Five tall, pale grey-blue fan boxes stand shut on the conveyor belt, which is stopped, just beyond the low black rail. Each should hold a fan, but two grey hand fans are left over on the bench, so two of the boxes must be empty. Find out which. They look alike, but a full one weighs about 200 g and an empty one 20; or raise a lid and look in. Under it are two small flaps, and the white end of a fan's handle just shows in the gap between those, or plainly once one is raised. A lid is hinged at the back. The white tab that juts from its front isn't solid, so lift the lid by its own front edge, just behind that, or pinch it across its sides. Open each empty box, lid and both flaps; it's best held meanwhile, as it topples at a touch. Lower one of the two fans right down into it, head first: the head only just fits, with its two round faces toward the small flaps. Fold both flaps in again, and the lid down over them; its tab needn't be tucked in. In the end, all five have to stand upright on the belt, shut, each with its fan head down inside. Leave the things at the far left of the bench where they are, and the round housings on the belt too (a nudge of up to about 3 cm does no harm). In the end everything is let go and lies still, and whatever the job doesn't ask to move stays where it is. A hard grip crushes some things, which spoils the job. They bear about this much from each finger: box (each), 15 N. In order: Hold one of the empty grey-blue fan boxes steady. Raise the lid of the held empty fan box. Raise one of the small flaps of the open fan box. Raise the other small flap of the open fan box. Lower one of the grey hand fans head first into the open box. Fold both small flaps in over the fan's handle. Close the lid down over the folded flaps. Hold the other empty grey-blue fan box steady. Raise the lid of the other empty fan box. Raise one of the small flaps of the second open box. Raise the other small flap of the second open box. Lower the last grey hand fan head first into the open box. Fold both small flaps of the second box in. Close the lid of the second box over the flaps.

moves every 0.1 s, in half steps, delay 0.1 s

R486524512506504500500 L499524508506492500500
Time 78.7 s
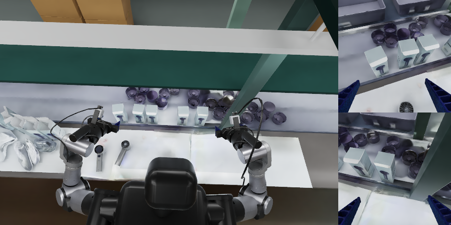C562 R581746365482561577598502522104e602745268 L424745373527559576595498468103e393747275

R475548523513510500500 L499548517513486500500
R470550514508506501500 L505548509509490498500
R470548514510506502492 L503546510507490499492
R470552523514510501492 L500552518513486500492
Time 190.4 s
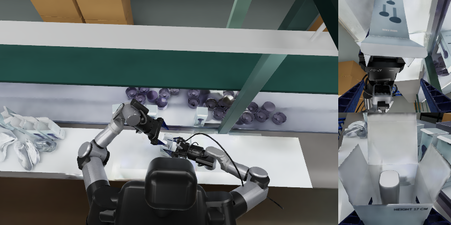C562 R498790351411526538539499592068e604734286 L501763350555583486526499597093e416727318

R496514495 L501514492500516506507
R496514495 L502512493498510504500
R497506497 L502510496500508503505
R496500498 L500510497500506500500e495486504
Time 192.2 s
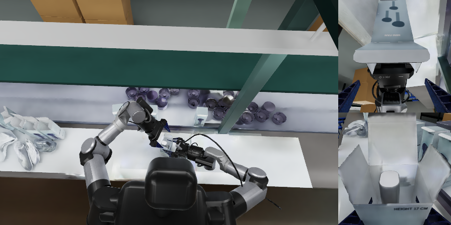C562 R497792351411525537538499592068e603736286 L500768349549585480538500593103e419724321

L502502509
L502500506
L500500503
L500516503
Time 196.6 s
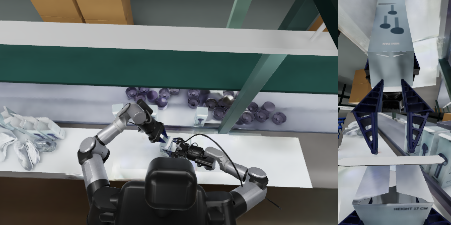C562 R497792351411525537538499592068e603736286 L501773349549585480538499592029e417723320

L506512498
L504510499
L506510498
L504512499
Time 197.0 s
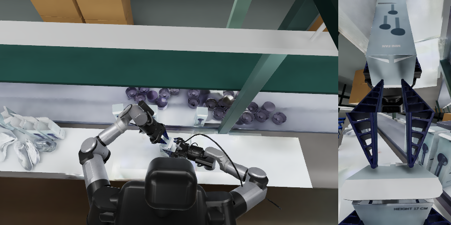C562 R497792351411525537538499592068e603736286 L502775348549585480538499592029e418724320

L504510499
L503508500
L503504500
hold
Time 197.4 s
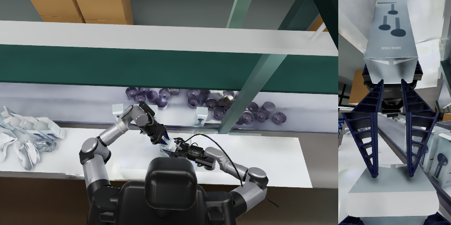C562 R497792351411525537538499592068e603736286 L503777348549585480538500592029e418725320

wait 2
L500504500
L500508500
L502508499
L502506499
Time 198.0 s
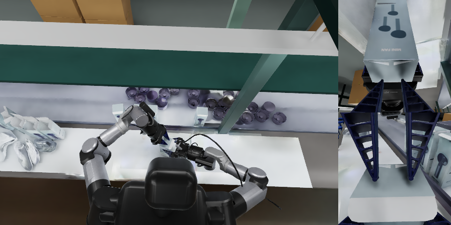C562 R497792351411525537538499592068e603736285 L503778348549585480538500592029e418725320

L500508500
L500508500
L500508500
L500508500
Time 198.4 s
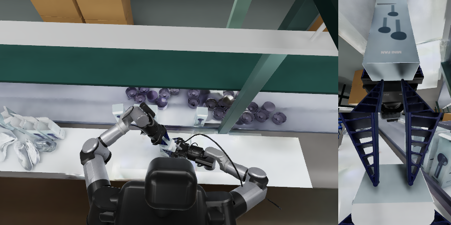C562 R497792351411525537538499592068e603736285 L503779348549585480538500592029e418726320

L500500500
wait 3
L486472502
L473446505
L475444511
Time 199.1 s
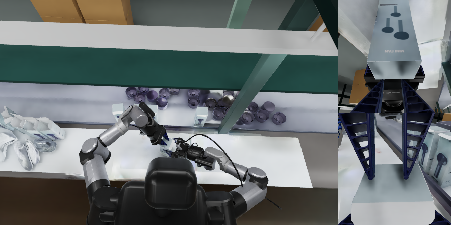C562 R497792351411525537538499592068e603736285 L500774348549585479538500592029e416724320

L465456511502494499517
L448462512501488502517
L436462514501486502511
L464476507500494500500
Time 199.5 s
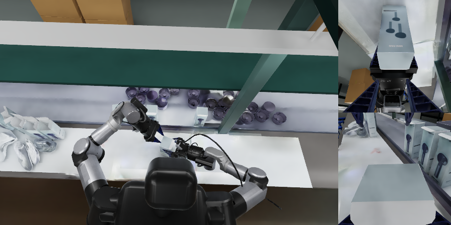C562 R497792351411525537538499592068e603735286 L491766350549585483532500595046e410719318

R500478500 L461482509501492502522
R501456502499502498500 L447478511501488502522
R501436507 L432472515501484502513
R498456504 L460484508500490500500
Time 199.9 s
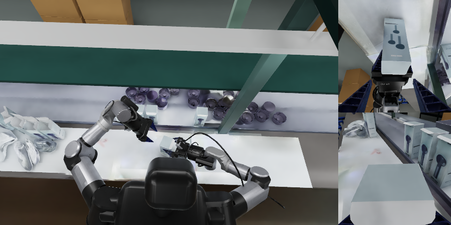C562 R498786350411527538539500592068e605732285 L481762352549586488525500597067e403716315

R511468519501514502500 L460484508501490502516
R528470537501528502500 L445478509500488503515
R520472527501520502500 L458482509501492502509
R519484526501522502500 L487494503
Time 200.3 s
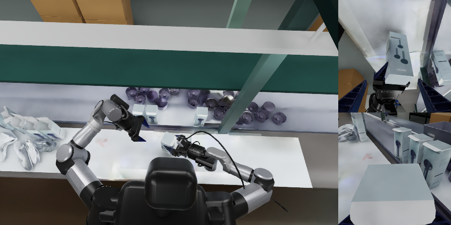C562 R501781354416526548550500587068e607732282 L472759354549587491518500598082e398714311

R529490538501532502500
R533492543501536502500
R534490544503536500500
R533490543503536500500
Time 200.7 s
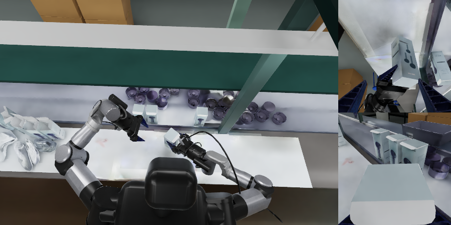C562 R507781362430527567569500572068e605739275 L472759354549587491518500598082e397713311

R533490543501536502500
R533490543501536502500
R536490543501538502500
R536490543501538502500
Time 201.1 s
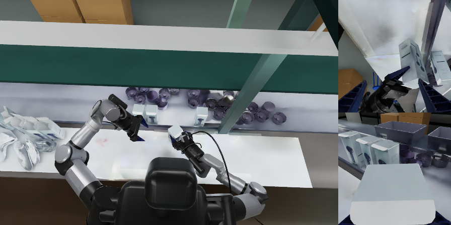C562 R514781370450527583586500552068e598748270 L472759354549587491518500598082e397713311

R536490543501536502500
R536490543503536500500e439548486
R539494543502538499500e431548490
R540496548500538500500
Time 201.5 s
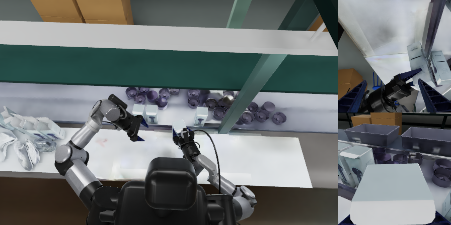C562 R521781378473526593596500528068e587757268 L472759354549587491518500598082e397713311

R541494555501536502500
R532492567501530502500
R528492573502524499500
R521490566502520499500
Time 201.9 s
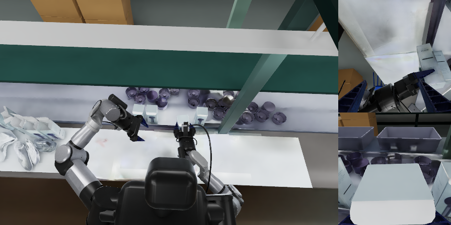C562 R527781390493526596600500507068e575762273 L472759354549587491518500598082e397713311

R514492564503512500500
R506492563
R508490559
R504490549
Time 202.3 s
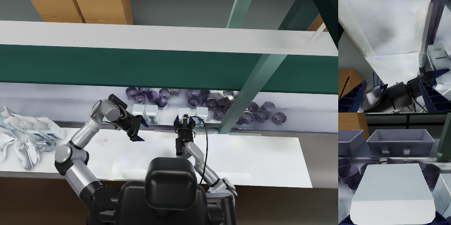C562 R528781401498526597600500502068e569762281 L472759354549587491518500598082e397713311

R504492533
R503498526
R502504522
R505502522e504488520
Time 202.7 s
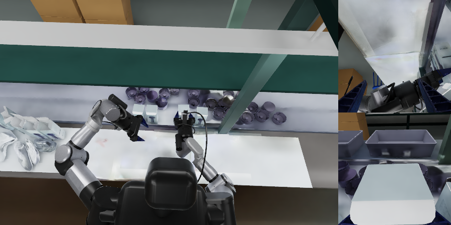C562 R528782406498526597600500502068e568760285 L472759354549587491518500598082e397713311

R505500519e507488520
R504498517
R503498513 Le498490501
R502496512 Le498490501
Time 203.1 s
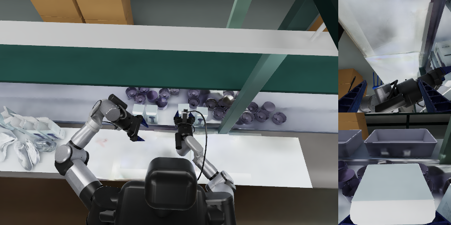C562 R528784408498526597600500502068e568759288 L472759354550586491518500598082e397713311

R500496513
R502496514
R505494512
R505492509e507490512
